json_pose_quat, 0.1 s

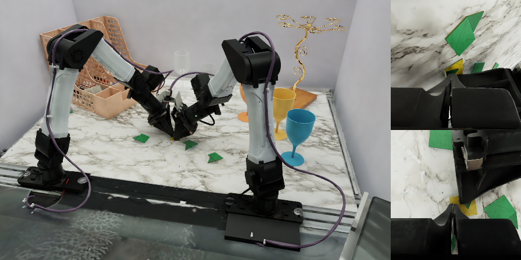R 279 4 21, 0 79 -61, 100 -1 -1, 0. L 302 25 17, 8 -63 -77, 8 -77 63, 0. Camera -641 -243 687, 81 16 -56, 19 -98 0
{"right": {"position": [0.279, 0.004, 0.021], "rotation": [0.315, -0.638, -0.631, -0.311], "gripper": 0.000}, "left": {"position": [0.302, 0.025, 0.017], "rotation": [0.335, 0.941, 0.049, 0.026], "gripper": 0.000}}

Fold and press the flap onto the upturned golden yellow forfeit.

{"right": {"position": [0.267, -0.011, 0.036], "rotation": [0.286, -0.654, -0.649, -0.264]}, "left": {"position": [0.289, 0.054, 0.031], "rotation": [0.334, 0.940, 0.056, 0.033]}}
